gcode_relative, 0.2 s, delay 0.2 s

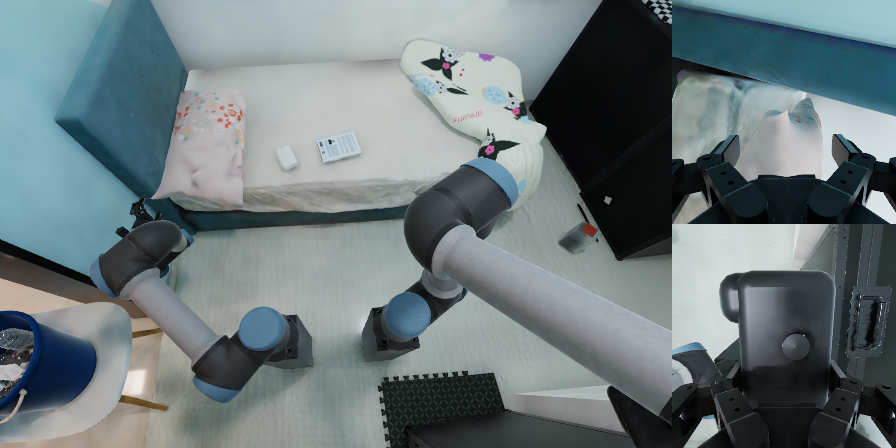R -234 -496 692, 1 0 -100, -100 -7 -1, 71. L 593 757 97, 96 6 -26, 24 27 93, 85. Camera -149 -3 1231, 46 -3 -89, -8 -100 -1

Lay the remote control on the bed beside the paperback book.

T1 G91 G1 X3.1 Y-0.3 Z2.3 A0.1 B0.1 C-0.3 S31.2
T2 G91 G1 X0.0 Y0.0 Z0.0 A0.0 B0.0 C0.0 S85.0
